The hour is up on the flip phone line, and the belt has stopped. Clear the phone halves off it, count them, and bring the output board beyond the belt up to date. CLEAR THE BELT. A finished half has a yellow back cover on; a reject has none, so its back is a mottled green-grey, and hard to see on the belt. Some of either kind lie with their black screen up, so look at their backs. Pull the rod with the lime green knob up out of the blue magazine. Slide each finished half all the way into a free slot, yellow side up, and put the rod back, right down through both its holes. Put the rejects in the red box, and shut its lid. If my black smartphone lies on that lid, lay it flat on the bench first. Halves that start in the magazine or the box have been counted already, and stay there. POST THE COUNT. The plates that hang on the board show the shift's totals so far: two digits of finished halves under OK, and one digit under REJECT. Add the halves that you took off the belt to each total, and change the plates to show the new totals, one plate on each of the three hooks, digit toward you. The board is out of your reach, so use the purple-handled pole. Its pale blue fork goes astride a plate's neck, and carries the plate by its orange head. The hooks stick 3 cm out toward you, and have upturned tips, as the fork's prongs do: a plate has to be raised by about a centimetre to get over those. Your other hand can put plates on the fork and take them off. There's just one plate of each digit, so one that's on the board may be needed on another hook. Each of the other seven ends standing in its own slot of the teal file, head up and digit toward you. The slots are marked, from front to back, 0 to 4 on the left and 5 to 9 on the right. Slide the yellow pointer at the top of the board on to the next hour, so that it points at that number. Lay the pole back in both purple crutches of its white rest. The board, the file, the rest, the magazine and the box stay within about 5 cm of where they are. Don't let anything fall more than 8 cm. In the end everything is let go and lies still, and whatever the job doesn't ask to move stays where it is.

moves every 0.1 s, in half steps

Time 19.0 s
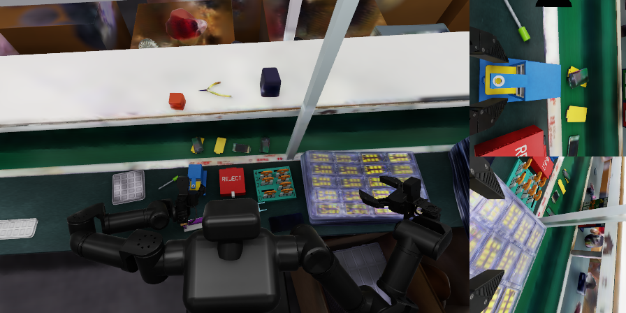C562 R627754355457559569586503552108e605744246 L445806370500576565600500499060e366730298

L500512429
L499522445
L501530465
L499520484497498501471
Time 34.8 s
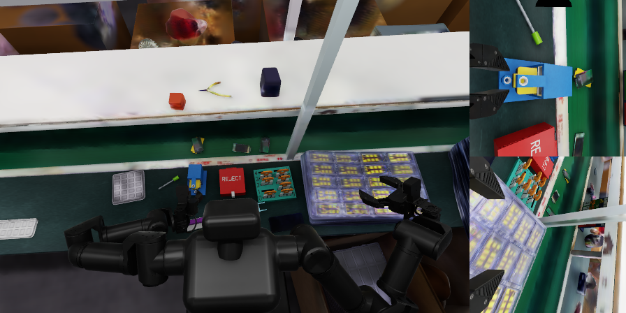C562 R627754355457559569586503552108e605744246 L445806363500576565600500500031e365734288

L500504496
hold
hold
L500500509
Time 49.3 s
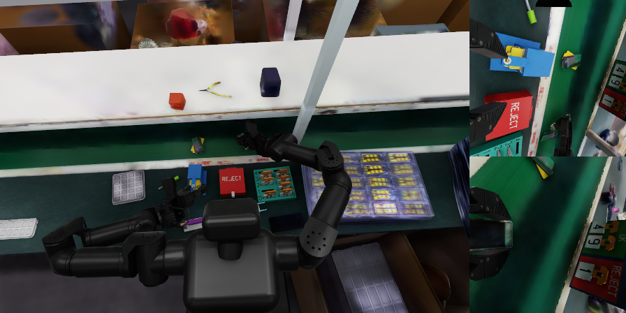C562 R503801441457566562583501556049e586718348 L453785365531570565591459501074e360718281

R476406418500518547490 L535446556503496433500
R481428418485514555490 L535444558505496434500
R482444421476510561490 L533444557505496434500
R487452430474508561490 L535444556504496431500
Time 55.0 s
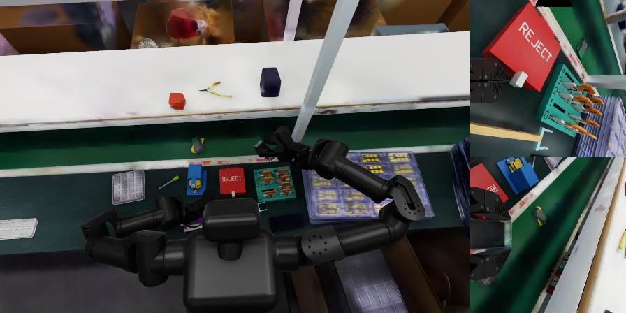C562 R523754400441561553567500575049e622705309 L489813358561564547562500421000e372745297

L519524516
L511504510
L500484504501498498500
L497470505
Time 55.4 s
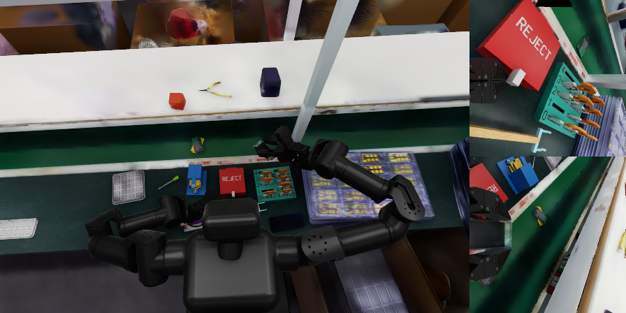C562 R523754400441561553567500575049e622705309 L491813359561564547562499422000e374747298

L499468506505498498500
L502454510510494493500
L501444512510490489500
L500434520512480488500
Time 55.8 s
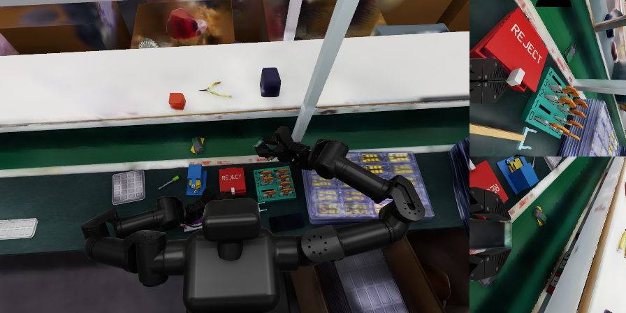C562 R523754400441561553567500575049e622705309 L491804361560558555567500426000e372745297

L501426527515472487500
L503426530514472484500
L505430537516470485500e517532488
L501436549517470488500e527544495
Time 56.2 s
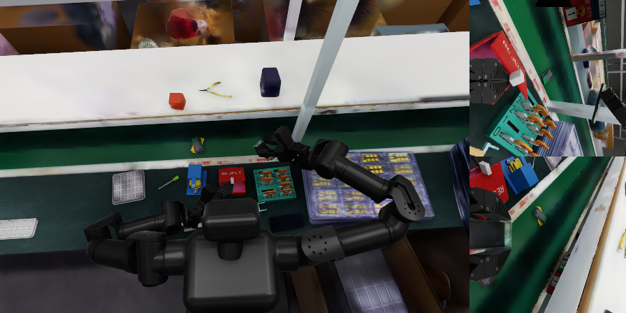C562 R523754400441561553567500575049e622705309 L491789368551545573582501442000e374749296

L501440554514470489500
L497446563501470498500
L498452565486472507500
L497444578482480511500
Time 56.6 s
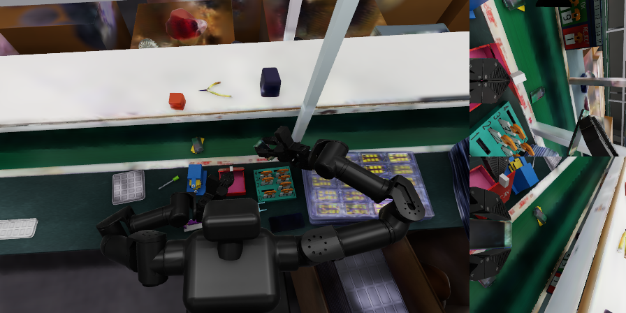C562 R523754400441561553567500575049e622705309 L491781379535551578592499460000e383755304

L495450582477486511500
L490460583482490511500e547488579
L491470575485496508500e538482564
L489482561484498506500
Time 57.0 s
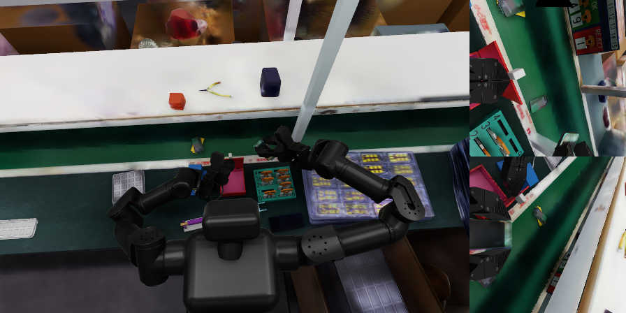C562 R523754400441561553567500575049e622705309 L490777392528566570593499463000e392753319

L489486552489498506500
L490490544490498507500
L494494537489498506500
L495494535491498505500
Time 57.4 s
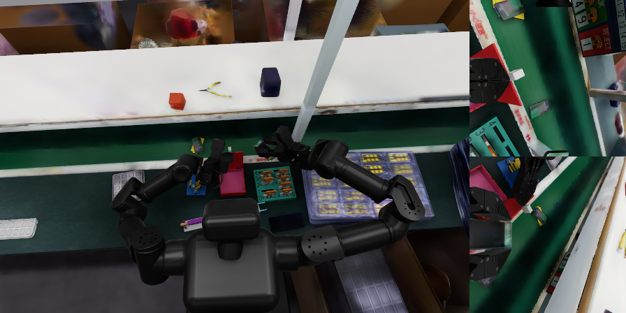C562 R523754400441561553567500575049e622705309 L489775399525573563593499464000e396749327

L495496531494498504500
L496498518
L497498507
hold
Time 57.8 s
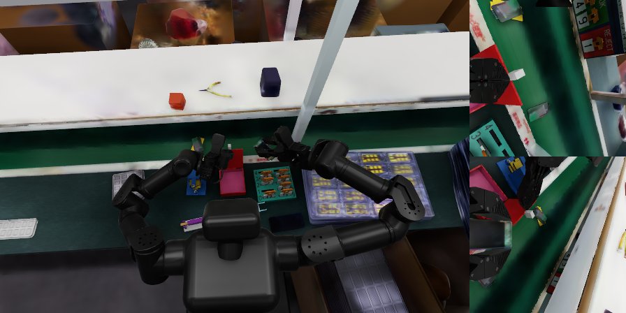C562 R523754400441561553567500575049e622705309 L489775402524575562593500464000e397746329

hold
R487512494501494498490 L494476493
R473524487500486496490 L490452484
R447552471495472491490 L479426488504496502500
R430568465494462489490 L468416492504492500500
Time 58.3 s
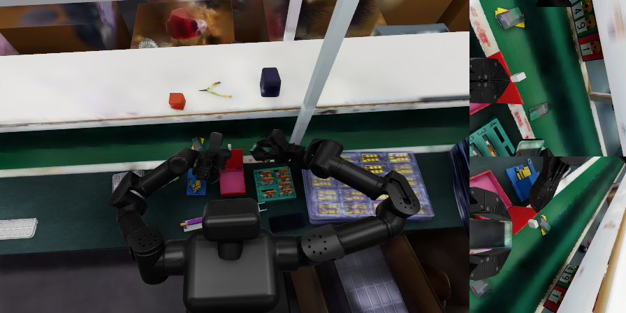C562 R516760397437564544555497583049e620706314 L485766398522576562594500466000e395743330

R420582458493456486490 L439438536512478499540e464460496
R417586457493454486490 L410464575518462500540e462470487
R413588455493452486490 L400504581517458501540
R413588455495452487490 L404528579515460500540
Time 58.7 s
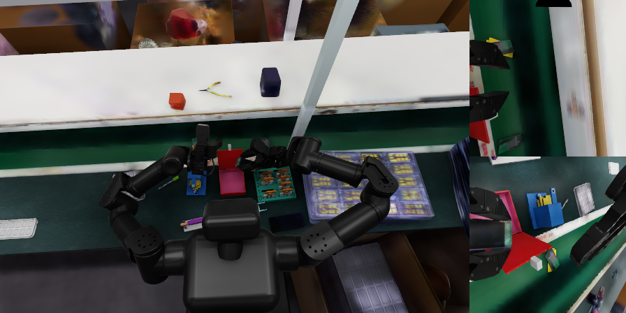C562 R499777389433572519523496597049e611709329 L468760413504567574600503492043e390740327

R417582457494456489490 L416570567510464498538
R420580458493458488490 L427596556510468498526
R437572469496466489490 L437618545506472501513
R454568476497476492490 L438622544504474500500
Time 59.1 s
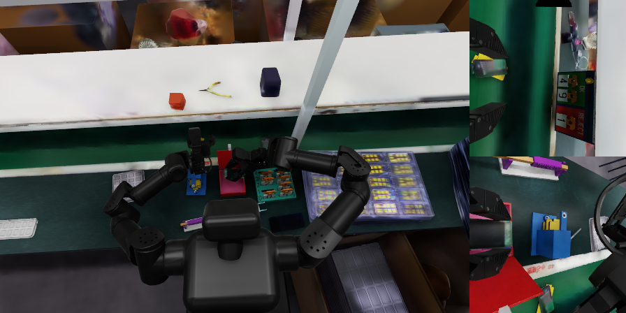C562 R485792382437577499496498600049e598714341 L452778426487560579599501515075e391749322

R476568485497488496490 L444620544501478498500
R489568490 L444622544496478498500
R499558493 L461602541482486496500
R498542495 L478588534468494492500e542506528
